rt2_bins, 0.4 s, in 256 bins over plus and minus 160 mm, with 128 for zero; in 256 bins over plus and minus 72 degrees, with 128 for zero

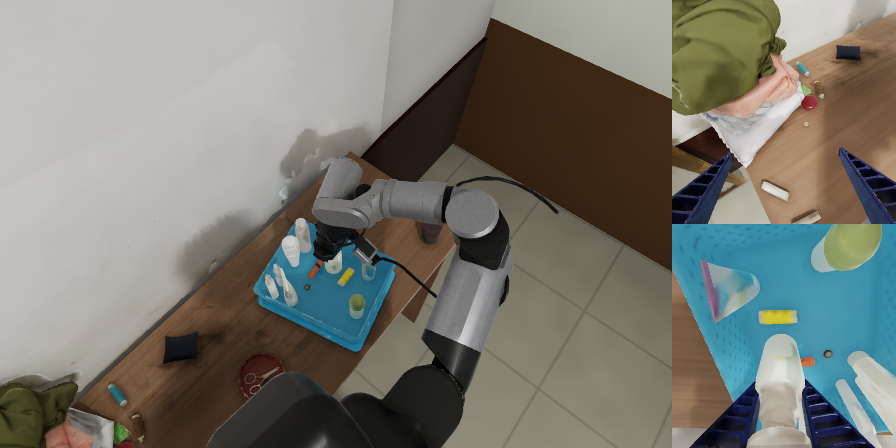R 373 -367 109, -1 0 -100, -17 99 0, 38. L 245 402 204, 73 -35 -59, -43 -90 0, 103. Camera 25 -61 1063, 37 -34 -87, -70 -71 -2

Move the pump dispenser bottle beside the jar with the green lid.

0 125 131 129 128 128 122 177 128 128 128 128 128 128 0
